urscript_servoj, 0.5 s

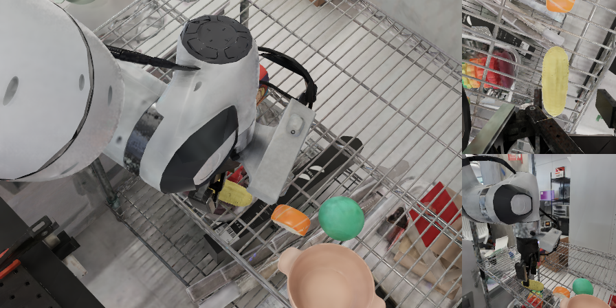R joints -9 35 10 -120 -12 154 -102, 575 19 56, -1 1 -100, -93 -36 0, 61. Camera 338 -246 837, 32 33 -89, 71 -70 0
servoj([-0.1555, 0.6180, 0.1717, -2.0862, -0.2056, 2.6869, -1.7748])
rq_move(80)

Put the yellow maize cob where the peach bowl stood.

servoj([-0.1195, 0.7151, 0.1365, -2.0158, -0.2226, 2.7200, -1.7578])
rq_move(83)
